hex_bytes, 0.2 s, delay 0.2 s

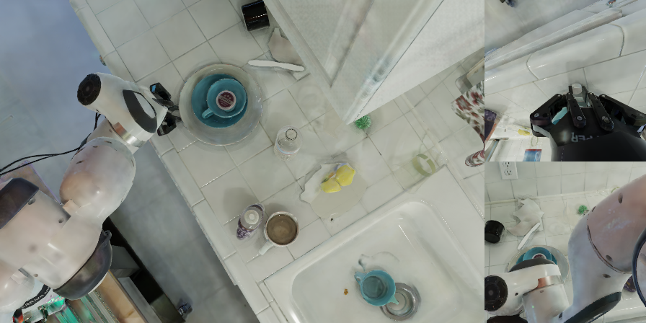R -174 1454 386, 43 90 8, -18 0 98, 25. Camera 1470, 0 98 18, 100 0 0

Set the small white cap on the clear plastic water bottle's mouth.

7FF7C06E7800800800FFF
